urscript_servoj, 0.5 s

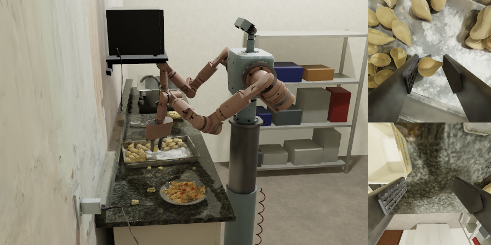R joints -54 65 89 -103 30 138 10, 418 -414 116, -2 -1 -100, -1 -100 1, 82. L joints -132 -114 151 -60 -25 84 -4, 490 -41 50, 14 -24 -96, -88 -48 -1, 39. Camera 516 1776 863, -9 -93 -34, -99 10 0
servoj([-0.9457, 1.1418, 1.5474, -1.8029, 0.5269, 2.4120, 0.1700]) # right
rq_move(1) # right
servoj([-2.3110, -1.9923, 2.6399, -1.0506, -0.4392, 1.4660, -0.0749]) # left
rq_move(133) # left

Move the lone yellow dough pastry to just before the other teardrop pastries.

servoj([-2.2761, -1.9924, 2.6921, -0.9635, -0.4145, 1.2917, -0.1666]) # left
rq_move(137) # left
